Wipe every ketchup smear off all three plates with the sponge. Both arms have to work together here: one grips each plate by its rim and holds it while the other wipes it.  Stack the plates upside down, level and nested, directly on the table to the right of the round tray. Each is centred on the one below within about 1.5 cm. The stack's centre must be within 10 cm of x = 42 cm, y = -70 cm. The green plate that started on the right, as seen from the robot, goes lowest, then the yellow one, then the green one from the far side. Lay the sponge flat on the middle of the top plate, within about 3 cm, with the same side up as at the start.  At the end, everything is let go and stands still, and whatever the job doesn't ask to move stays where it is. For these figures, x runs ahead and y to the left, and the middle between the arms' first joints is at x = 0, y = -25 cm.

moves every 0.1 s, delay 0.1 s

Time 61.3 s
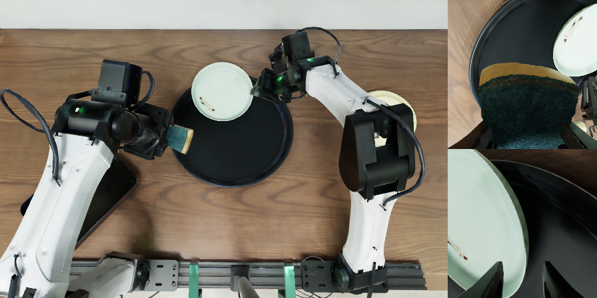C570 R517688356448582526584554497028 L464648309527592530529463588040

R494515500497503499500
R494512501498502499500
R494508502
R494506503
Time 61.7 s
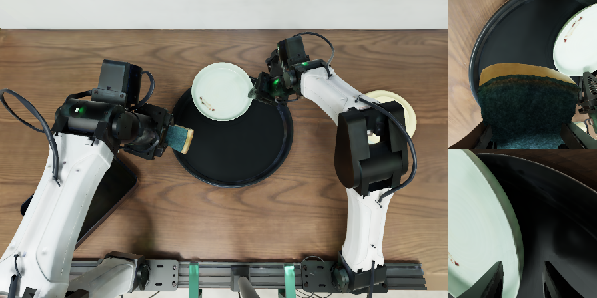C570 R515692356448582524584554496028 L464648309527592530529463588040

R494506504
R494505504500503499500
R495503502499503499500
R497501501499503498500
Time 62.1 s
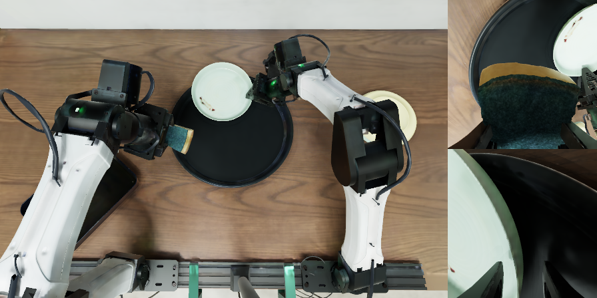C570 R513695357448582524584554496028 L464648309527592530529463588040

R498500501499503498500
hold
hold
hold
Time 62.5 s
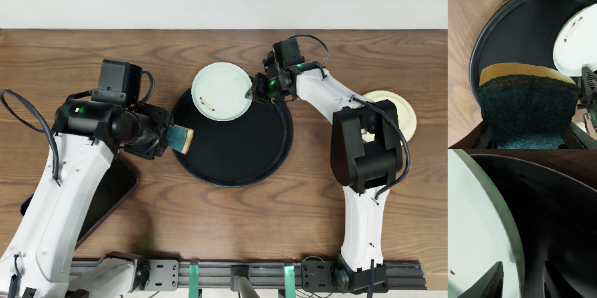C570 R513695357449582525584554496028 L464648309527592530529463588040

hold
R500501499499501500472
R501501499499500500472
R501501499500500500492
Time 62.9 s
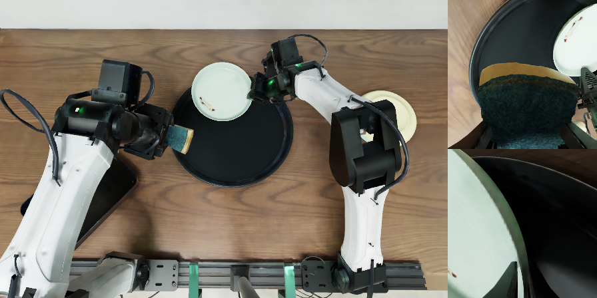C570 R513695357450583525585553494006 L464648309527592530529463588040

hold
R500497501
R499497501
R500483499 L508501505
R500468498 L517501509
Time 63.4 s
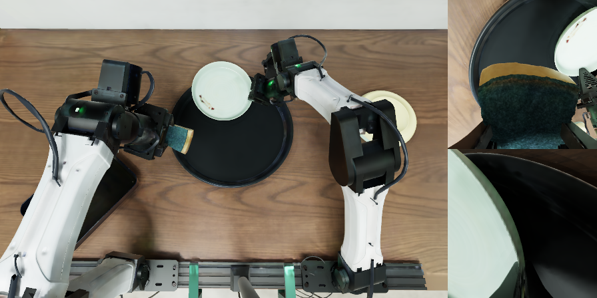C570 R513695357451583525585552493003 L464648309527592530529463588040

R499464499 L517501510
R499454498504503501497 L520497515
R499445496507507501497 L522494520504498500490
R500446487509514501497 L527493523505498500490
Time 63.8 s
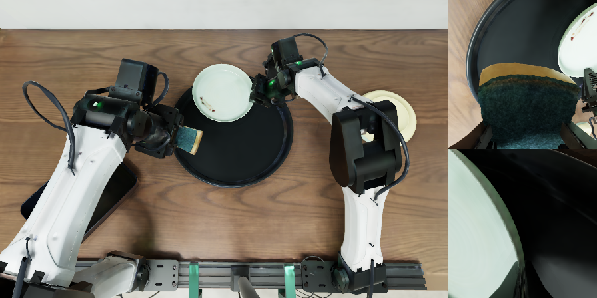C570 R513693354452585522585551490003 L470651310528593526530466589040

R502457476508519500497 L527494523504498500490
R504474468505524499497 L527493522504497500490
R508485465503527498497 L527493523504497500490
R511488466503529498497 L528493523504497499490
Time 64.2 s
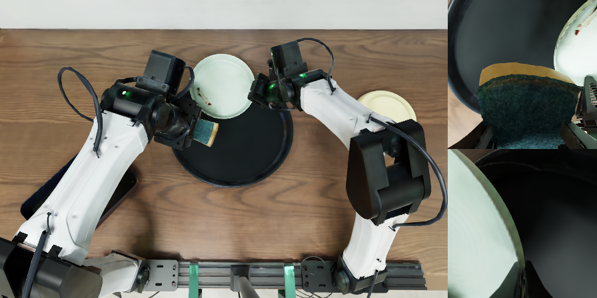C570 R512682348456582537583553481003 L479653315528593526530466589040

R513485468504530498497 L528493523504497499490
R513482470505531498497 L529493523504497500490
R514482471506532498497 L529493523504498500490
R515484471507532498497 L529494524504498499490
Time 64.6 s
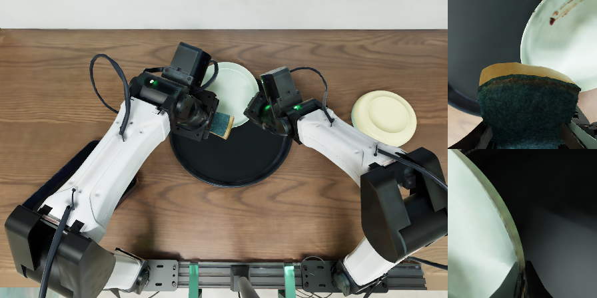C570 R513681336469582548577551462003 L488654320527593526530466589040

R517485471507532498497 L529494523504498499490
R516487482506525499497 L520493518504498499490
R516486485507524499497 L519492516504498499490
R514486484507522499497 L521492516504499499490
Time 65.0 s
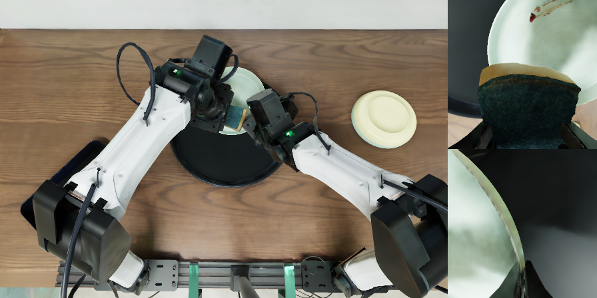C570 R514679328483581556568551447003 L494655325526593526529466590040

R512487480507520499497 L524493516504499499490
R510487486506515500497 L519493511503500498490
R508487488506512500497 L519493508502500498490
R511488489505512500497 L517492508502500498490
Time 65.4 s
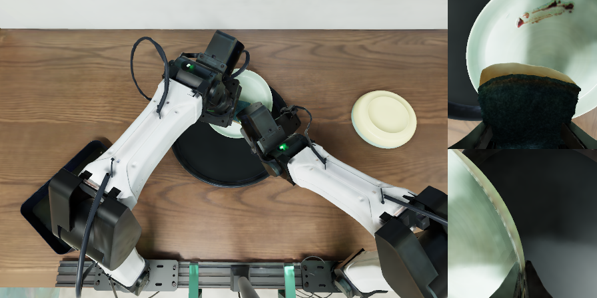C570 R515678323495579561559552438003 L499655328525593528528465590040

R512490488504512499497 L517493508502500498490
R512491488504512499497 L514494507
R512491489505512498497 L512494508
R512490489505511498497 L512494508
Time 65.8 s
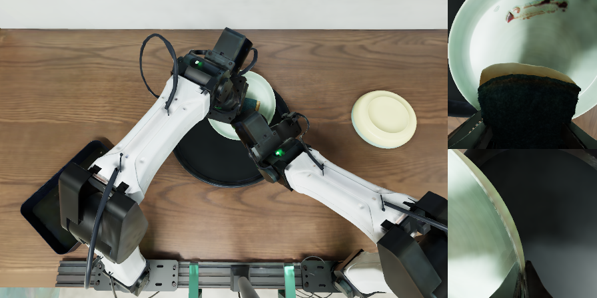C570 R515677320500579562553552433003 L503655330526592528528465589040

R512489490505510498497 L511494507
R512490494505508499497 L509494505
R511490496505506499497 L506494504
R511491497504504499497 L505494504
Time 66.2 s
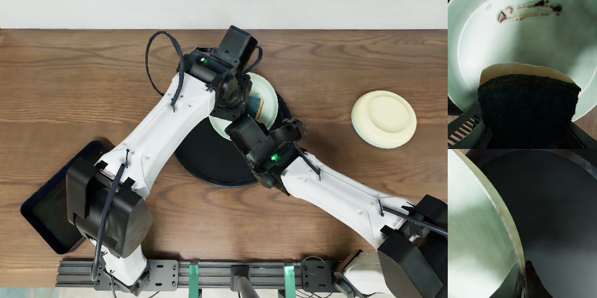C570 R516677318504578563549553431003 L505655331526592528527465589040

R511492497504503499497 L504494504
R510492497504503498497 L504494504
R510492497503503498497 L504494504
R507492499503502499497 L503495503
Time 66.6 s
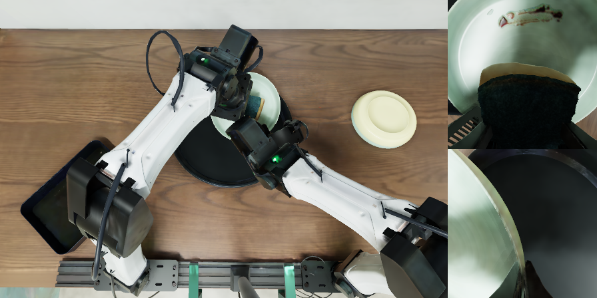C570 R517676318506577564548554431003 L505655331527592529527464589040

R505496499 L502497502
R504500499
R502502499
hold
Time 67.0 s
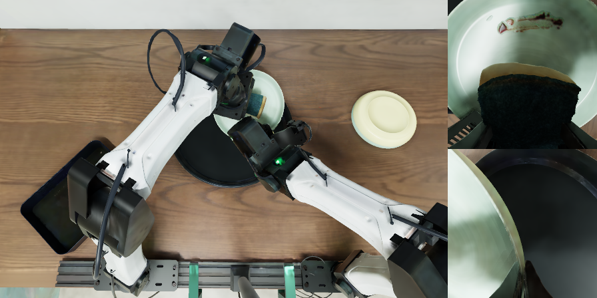C570 R518674318507575565547555431003 L506654332527592530527463589040

hold
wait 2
L499514500
L499529500500501501490
L497544498
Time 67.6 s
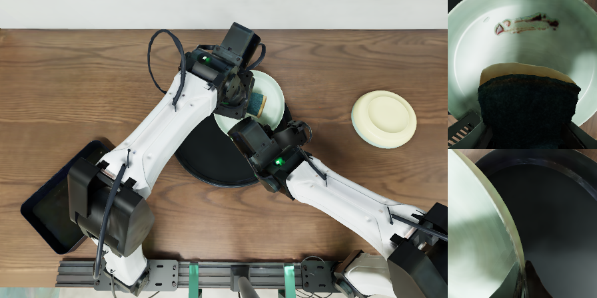C570 R519674318508575565547555431003 L506654333527591531527461588040

L494551494497501504490
L494545493497501504490
L494539493497501503490
L492524500498501502490
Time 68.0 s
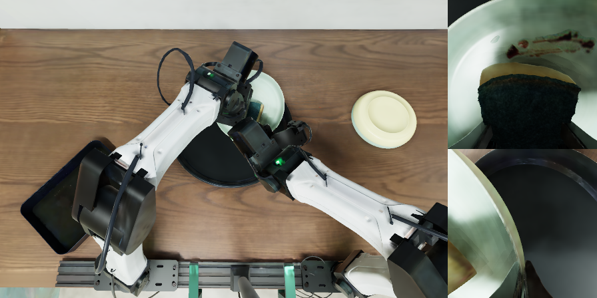C570 R519674318508575565547555431003 L506667333526591531527462589040

L490513508
R499498501 L489507514
R498498501 L490503520
R498498501 L492500525
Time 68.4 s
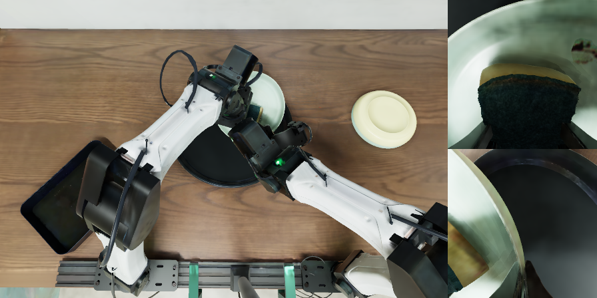C570 R519675317508576565547554431003 L506669334526592529528464589040

R498498501 L495499525
R497498501 L501499524
R497498501 L506499521
R496498500 L510498519
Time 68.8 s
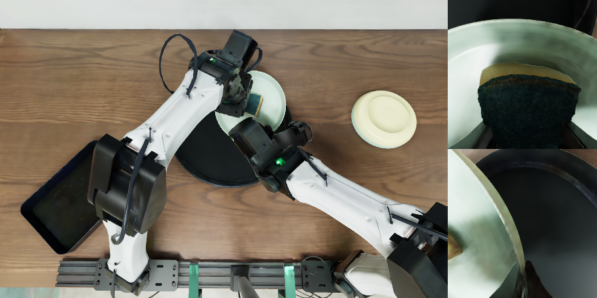C570 R520675318509575565547554431003 L507667340525592529528465589040

R495498501 L513498517
R495498500 L503503508
R496498500 L491510500
R496498501 L485514492
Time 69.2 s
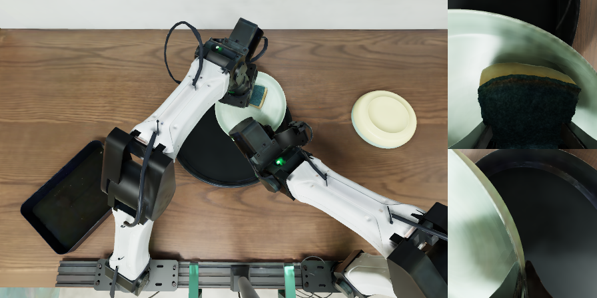C570 R520675317509576565547554430003 L509665345525592529528464589040

R497497501 L481514486
R498495504 L482512482
R499495505503501500497 L483513478
R502494506504503500497 L488515475497501501490
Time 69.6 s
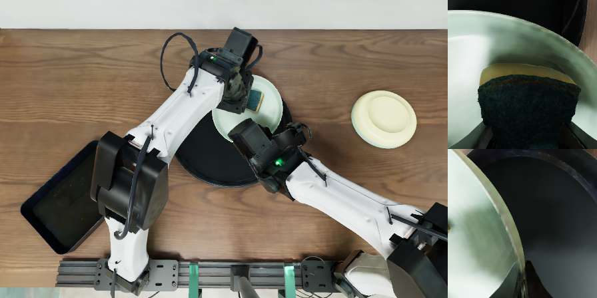C570 R518676316506578563549552430003 L506667342526591532528462588040

R503494506504503500497 L492516472497501501490
R503495506503503500497 L497515471497501501490
R504495506503503499497 L500516468496501502490
R504495505503503500497 L502505476496501501490
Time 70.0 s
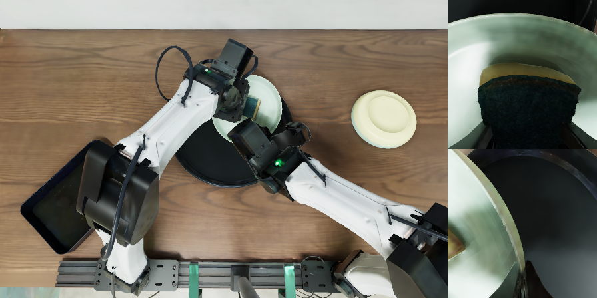C570 R518676316506577563549553431003 L504668338526591533528460587040

R502497504 L502492485496500501490
R500498502 L500479491497500500490
L503469497
R502504496497499499497 L506462503
